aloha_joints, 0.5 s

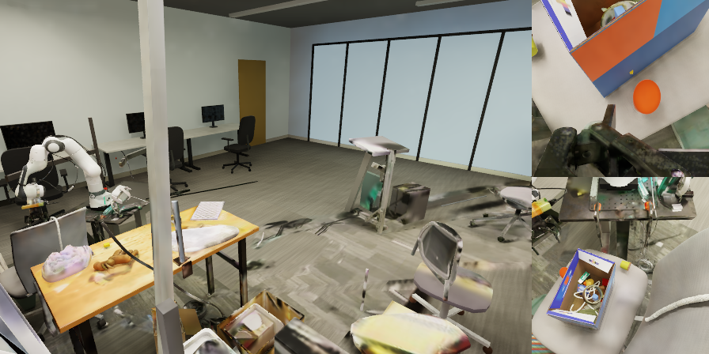R joints -37 28 -6 -138 74 148 29, 363 -265 -140, 38 30 -88, 61 -79 0, 88. Camera 2013 1873 1003, -93 -17 -34, -18 98 0
[-0.650, 0.481, -0.104, -2.409, 1.288, 2.585, 0.510, 1.00]

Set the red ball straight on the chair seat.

[-0.648, 0.485, -0.106, -2.401, 1.288, 2.582, 0.512, 1.00]
